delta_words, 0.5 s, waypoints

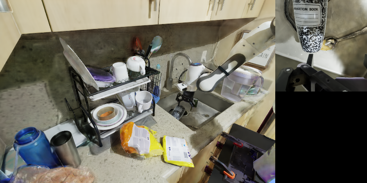R 350 621 794, -3 100 0, 82 3 -58, 88. Camera 630, 0 51 86, 100 1 0

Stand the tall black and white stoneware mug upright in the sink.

R left 44 down 70 away 34 tipnear 8 tipleft 4
